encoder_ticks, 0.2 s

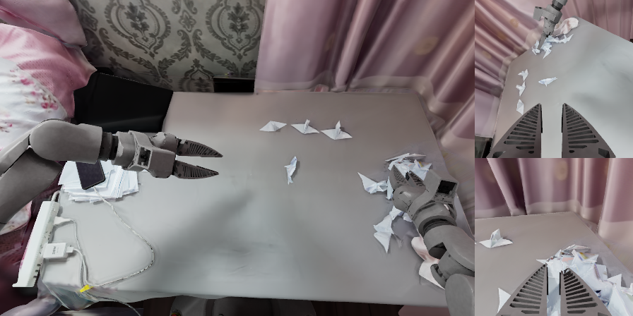R joints -65 -15 21 -116 20 -48 1, 565 -463 37, 82 -17 -54, -21 -98 0, 21. L joints 21 56 35 -96 -9 -11 -62, 528 68 146, 18 -76 -62, -84 21 -50, 38. Camera 236 -21 716, 48 5 -88, 3 -100 -4
1304,1876,2290,728,2270,1498,2056,21,2286,2686,2447,950,1944,1923,1338,38

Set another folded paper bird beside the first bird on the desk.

1304,1876,2290,728,2270,1498,2056,17,2286,2686,2447,950,1944,1923,1338,37
